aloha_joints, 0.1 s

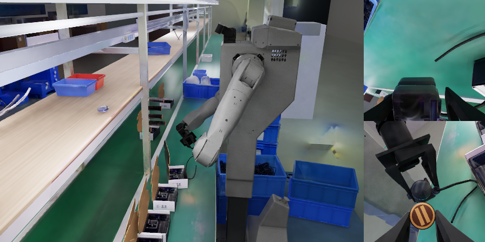R joints -9 -50 50 87 -38 -7 81, 296 -144 158, -46 86 -21, 76 27 -59, 28. L joints 31 43 -95 -115 -104 -20 31, 244 -65 122, 19 -58 -79, 65 68 -34, 50. Camera 101 1728 1019, 13 -93 -34, -99 -14 0
[0.543, 0.743, -1.662, -2.011, -1.812, -0.343, 0.546, 0.56, -0.165, -0.881, 0.873, 1.522, -0.657, -0.129, 1.413, 0.31]

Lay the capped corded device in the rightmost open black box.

[0.515, 0.765, -1.624, -2.020, -1.876, -0.341, 0.503, 0.10, -0.159, -0.873, 0.878, 1.535, -0.650, -0.135, 1.395, 0.26]
